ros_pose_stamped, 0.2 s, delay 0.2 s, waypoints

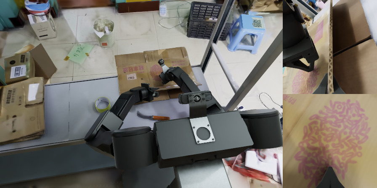R 560 -36 23, 50 29 -82, 50 -87 0, 0. L 456 16 56, 38 -85 -38, -71 0 -70, 2. Camera -194 203 1113, 51 -7 -86, -15 -99 0
right_pose: {position: {x: 0.5597, y: -0.0359, z: 0.0234}, orientation: {x: -0.920, y: -0.247, z: -0.292, w: 0.080}}
right_gripper: {position: 0.0000}
left_pose: {position: {x: 0.4561, y: 0.0158, z: 0.0564}, orientation: {x: 0.442, y: -0.702, z: 0.553, w: 0.081}}
left_gripper: {position: 0.0023}

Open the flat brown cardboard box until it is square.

right_pose: {position: {x: 0.5572, y: -0.0360, z: 0.0214}, orientation: {x: -0.921, y: -0.242, z: -0.296, w: 0.078}}
right_gripper: {position: 0.0008}
left_pose: {position: {x: 0.4568, y: 0.0193, z: 0.0548}, orientation: {x: 0.447, y: -0.703, z: 0.548, w: 0.073}}
left_gripper: {position: 0.0000}
